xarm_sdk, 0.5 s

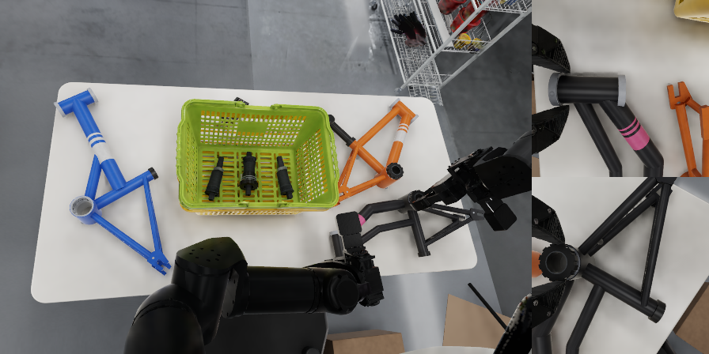R 377 -407 87, 6 -3 -100, -55 83 -6, 49. L 228 -178 25, 22 -27 -94, 7 -95 29, 43. Camera 150 212 894, 33 -21 -92, -7 -98 20
right.set_servo_cartesian([376.6, -406.8, 86.6, -176.6, 1.7, -146.5])
right.set_gripper_position(451)
left.set_servo_cartesian([227.5, -178.3, 25.0, 163.0, -10.7, 7.6])
left.set_gripper_position(393)

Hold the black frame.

right.set_servo_cartesian([377.4, -404.3, 84.9, -177.7, 4.1, -196.0])
right.set_gripper_position(313)
left.set_gripper_position(241)
